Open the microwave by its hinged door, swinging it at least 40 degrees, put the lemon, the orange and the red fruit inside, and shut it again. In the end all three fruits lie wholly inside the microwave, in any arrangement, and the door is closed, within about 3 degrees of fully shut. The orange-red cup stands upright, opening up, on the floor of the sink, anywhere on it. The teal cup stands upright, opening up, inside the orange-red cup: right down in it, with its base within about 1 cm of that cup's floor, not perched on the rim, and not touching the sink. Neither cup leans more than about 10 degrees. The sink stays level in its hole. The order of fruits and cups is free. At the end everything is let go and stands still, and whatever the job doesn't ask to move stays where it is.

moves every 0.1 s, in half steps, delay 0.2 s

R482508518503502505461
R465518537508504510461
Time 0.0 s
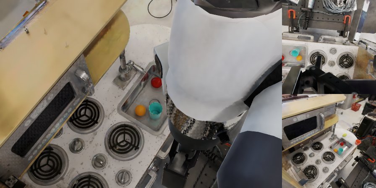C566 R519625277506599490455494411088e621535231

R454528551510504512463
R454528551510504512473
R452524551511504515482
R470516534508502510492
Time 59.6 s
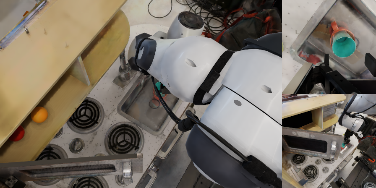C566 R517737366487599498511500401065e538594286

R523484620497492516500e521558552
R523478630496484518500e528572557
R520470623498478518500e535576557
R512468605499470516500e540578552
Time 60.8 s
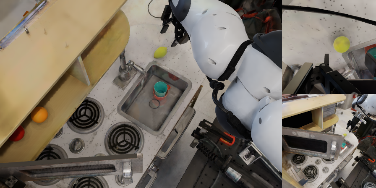C566 R523726405468593480552500415065e556621307

R501502496
R499502496
hold
hold
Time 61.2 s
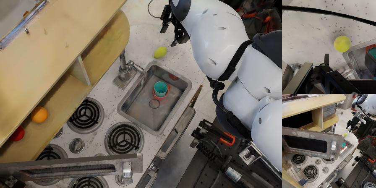C566 R523726405468593480553500415065e556621307

hold
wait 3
R493524494500494498500
R484546490500486498500
R482558490500486498500
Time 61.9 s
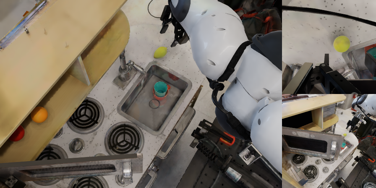C566 R523726404468593480554500416065e556623307

R486548497500492500500
R488536497
R485536495e524518511
R485536495e521514509
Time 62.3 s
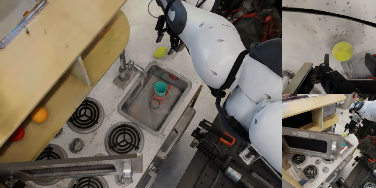C566 R520737401470593477560499420065e560630308

R488528499
R494510501500500502460
R498504502500500500460
R498498502500502500460
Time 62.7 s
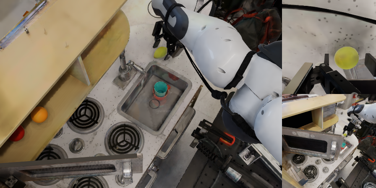C566 R518743400470593477560500420062e562633309

R497496503500502500460
R500498502500500500460
R500498502500500500465
R505484505500500500465e501476506
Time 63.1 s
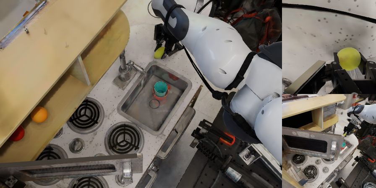C566 R517743400470593477560499420036e563633309

R508472508500500500465e498462508
R513452513
R516450510
R517452506
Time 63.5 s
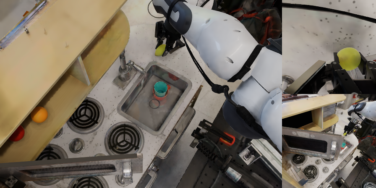C566 R519738402470593478560500420036e563628310

R517452508
R509470504
R504492499
R501506496
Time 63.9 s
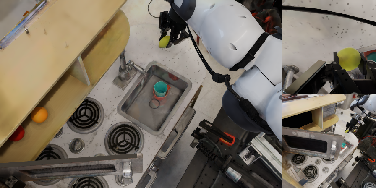C566 R522728404470593477560500420036e562622311

hold
hold
hold
R486498479501506504490
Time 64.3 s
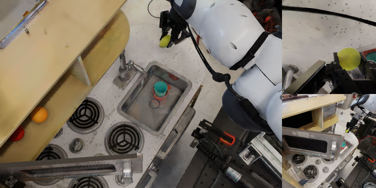C566 R522729404470593477560499420036e560620309

R473500457500512508490
R463496437500516510490
R463492435500518510490
R469488438500518510490
R470480440500516510490
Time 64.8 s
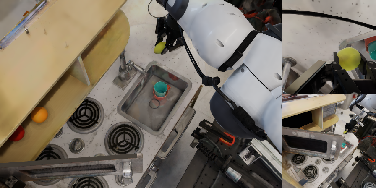C566 R515729393462590480551502414036e552611303

R466474441500516510490
R465468443499518512490
R481480463500512508490
R475468454500516510490
